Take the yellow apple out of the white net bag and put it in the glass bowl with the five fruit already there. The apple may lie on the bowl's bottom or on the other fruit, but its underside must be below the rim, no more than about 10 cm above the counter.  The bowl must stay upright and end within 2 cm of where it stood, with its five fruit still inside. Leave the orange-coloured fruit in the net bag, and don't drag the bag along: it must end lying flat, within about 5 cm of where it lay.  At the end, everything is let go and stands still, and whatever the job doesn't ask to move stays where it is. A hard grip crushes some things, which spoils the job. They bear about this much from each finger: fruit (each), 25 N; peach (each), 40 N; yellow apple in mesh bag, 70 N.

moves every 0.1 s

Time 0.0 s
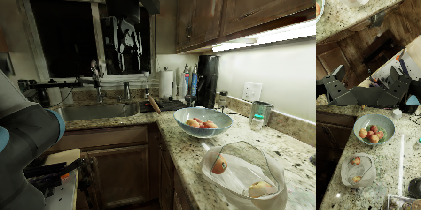C517 R481501336502600499475499403085

R510506500499503498494
R520512500497505496494
R539524500494510492494
R550531499492513490500
R561539499491517488500
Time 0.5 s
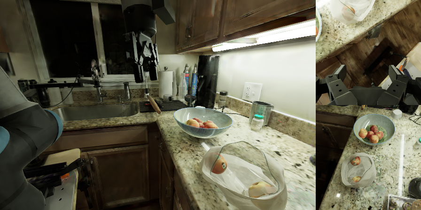C517 R496509336513599490462495408079

R563541499490518488500
R565543500490518488500
R565542500490518488500
R564543499490518488500
R564543498490518487500
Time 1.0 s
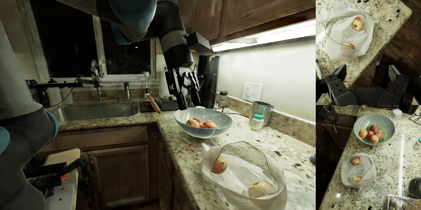C517 R526528335526591468436492424079

R561545494490518487500
R558546490490517487500
R546543487491515489500
R537538487492513491500
R524528489495509494500
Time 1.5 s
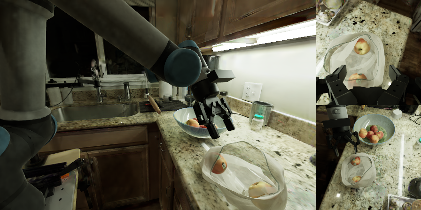C517 R549546329532580449418496443079

R518521492496507496500
R508511496498503498500
R503506498
hold
R499502500
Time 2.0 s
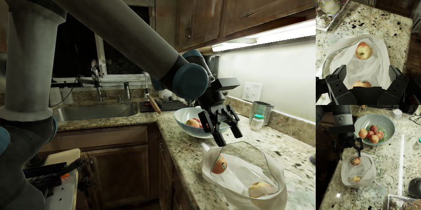C517 R553550328532578445416497446079

R498502500
R498502500
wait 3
R505508496
R510514491
R518524485500499500500
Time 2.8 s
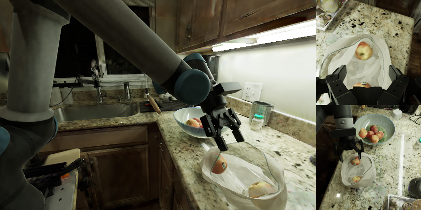C517 R554553326532578445416496446079

R522529482
R523532480500498500500
R521531480
R518528480
R516527481
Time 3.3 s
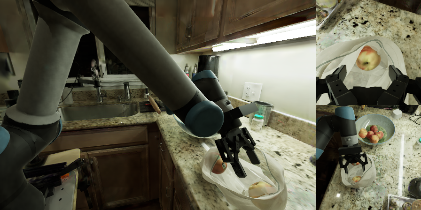C517 R563567317533578446417496444079

R513524482
R512522483
R510520485
R509518486
R508515488
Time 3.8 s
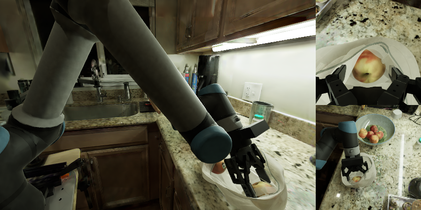C517 R567576311533578446417496444079

R507513489
R506510491
R505508492
R504504495
R503502497
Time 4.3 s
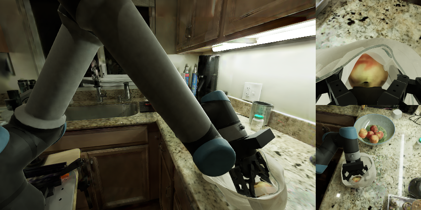C517 R569580308533578446417496444079

R502500498
R502499498
hold
hold
hold
hold
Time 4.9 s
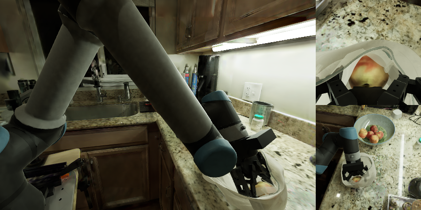C517 R569580308533578446417497445079

R500500500500500500460
R500500500500500500460
R500500500500500500460
R500500500500500500460
R500500500500500500460
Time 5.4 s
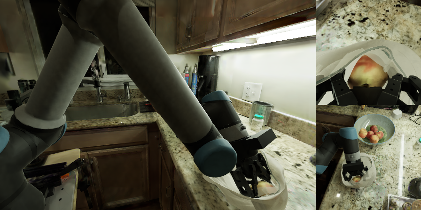C517 R569580307533578446417497445064

R500500500500500500460
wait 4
R498495504
R495490507
R492481513
R489475517
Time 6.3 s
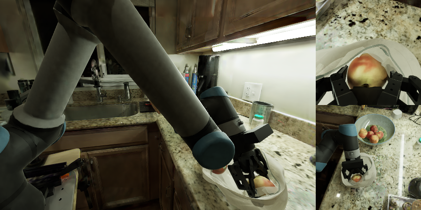C517 R568576310532578446417496445064

R486467522500499500490
R483463525501498501490
R480457530504492506490
R478453534507486510490
R476450539509480514490
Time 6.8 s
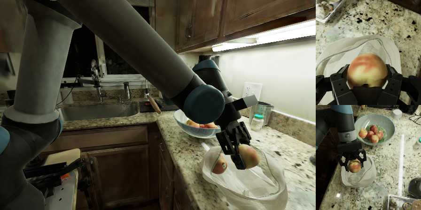C517 R560559323531584455424493435064

R476450543510478515490
R476457550511478515490
R476464554511478515490
R476477562510478515490
R476484566510478515490
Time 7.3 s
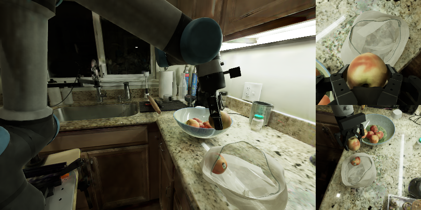C517 R549544347520596480453491412064

R477491568510478515490
R478492566510479515490
R481494558509482513490
R483496549507485511490
R488498535505489507490
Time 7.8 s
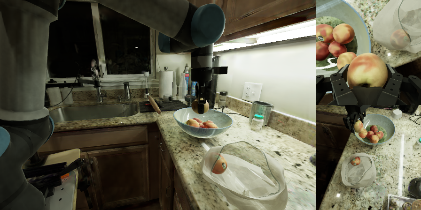C517 R542541373503600497482498402064

R491498526504492505490
R495499513502496503490
R497500506
R499501502
R499500502
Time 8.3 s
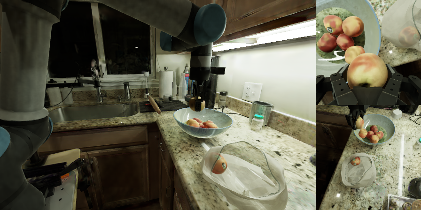C517 R540540377500600500487500401064

R499500502
hold
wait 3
R505503508500503500490
R511505517500505500490
R520509530500509500490
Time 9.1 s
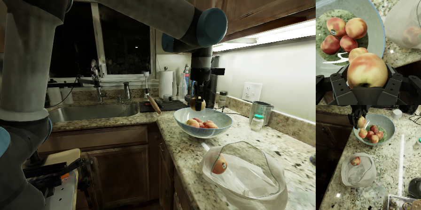C517 R543541382500600500483500401064

R525511537500511500490
R527513540500512500490
R525513538500511500490
R521517532500511500490
R519521528500511500490
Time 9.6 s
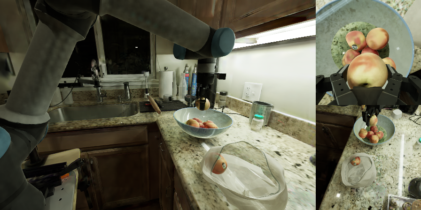C517 R554547398500600500466500406064

R513526519500507500490
R510528514
R504528507
R502527504
R500523501
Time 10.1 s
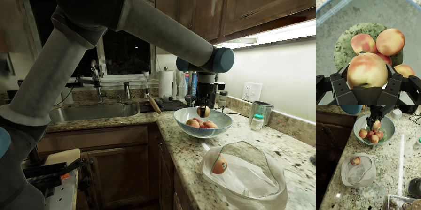C517 R557559403500600500462500408064

R500521500
R500516500
R500514499
R499508499
R499505499
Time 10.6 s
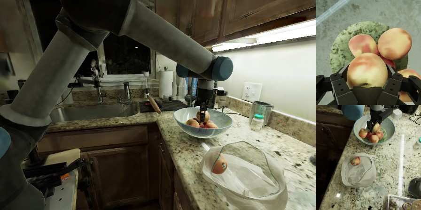C517 R558565403500600500462500408064

R499502499
R500502499
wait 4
R500500500500500500515
R500500500500500500515
R500499500500500500515
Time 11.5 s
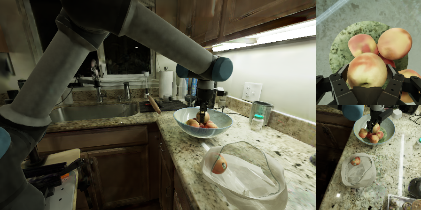C517 R558565403500600500462500408074

R500499500500500500511
R500491500
R500482500
R497465498
R495454496
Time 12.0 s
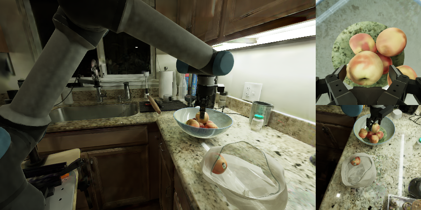C517 R557558402499600500462500408079

R489448492
R486450489
R487461490
R490471492
R495486496
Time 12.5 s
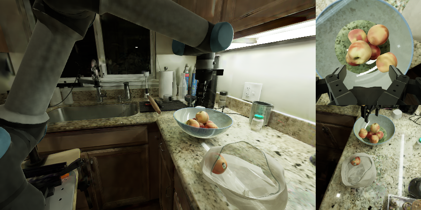C517 R552542399500600500462500408079

R497492497
R500497499
R500497499
R500497499
R500497499
R500498499
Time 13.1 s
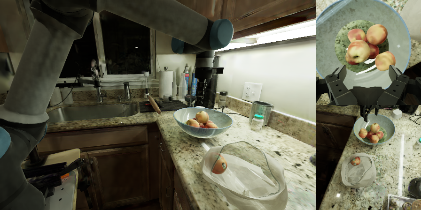C517 R551541398500600500462500408079

hold
hold
hold
hold
hold
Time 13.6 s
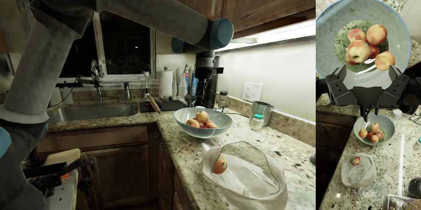C517 R551541398500600500462500408079

hold
hold
hold
hold
hold
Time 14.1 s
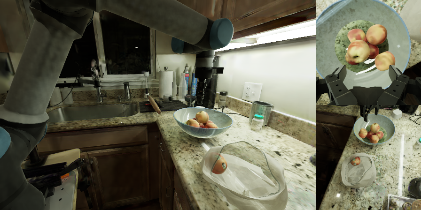C517 R551540398500600500462500408079

done
